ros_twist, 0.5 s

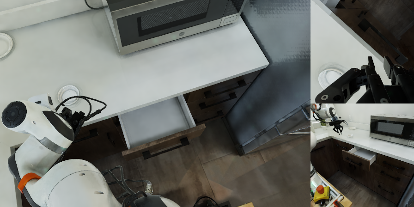R 567 351 85, 19 -8 -98, -69 70 -19, 24. Camera 213 95 982, 37 -10 -92, -26 -96 0

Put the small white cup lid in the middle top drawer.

twist: {linear: {x: 0.115, y: 0.017, z: 0.009}, angular: {x: -0.13, y: -0.08, z: 0.31}}
gripper: {position: 0.024}
